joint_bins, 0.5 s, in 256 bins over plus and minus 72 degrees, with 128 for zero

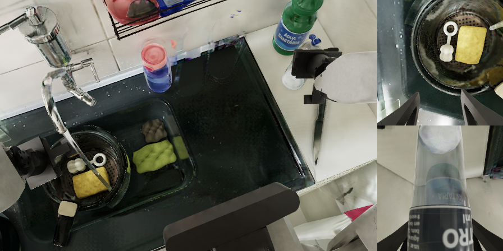R joints 19 -166 19 136 6 -24 5, 474 -403 271, 66 -24 -71, 35 94 1, 62. L joints -20 157 -8 -127 73 2 18, 455 307 231, 24 -13 -96, -97 -7 -23, 49. Camera 135 63 1125, 30 -12 -95, -36 -93 0

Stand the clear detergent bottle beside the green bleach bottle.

128 128 128 128 128 128 128 255 128 128 128 128 128 128 128 141
